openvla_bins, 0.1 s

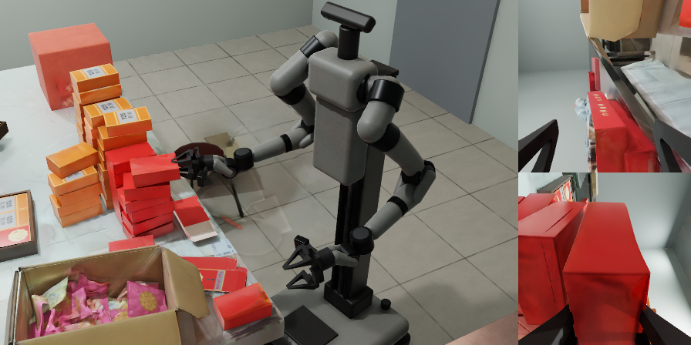R -288 -19 1992, -99 10 -12, -1 -82 -57, 38. L 82 287 1637, -89 38 -25, 15 77 62, 78. Base. Camera 1369, 0 -83 -56

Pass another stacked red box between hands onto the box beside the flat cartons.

134 129 116 128 115 120 0 128 128 128 128 128 128 220 128 128 128
